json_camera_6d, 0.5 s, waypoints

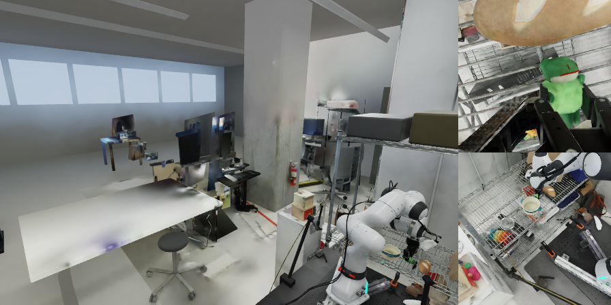R 1250 740 1608, -2 97 26, -89 10 -45, 33. Camera 1085, 0 -97 -24
{"arm": {"position": [1.250, 0.740, 1.608], "rotation": [0.461, 0.235, -0.856, -0.887, 0.101, -0.450], "gripper": 0.033}}

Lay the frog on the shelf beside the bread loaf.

{"arm": {"position": [1.257, 0.738, 1.609], "rotation": [0.461, 0.206, -0.863, -0.888, 0.105, -0.448], "gripper": 0.062}}
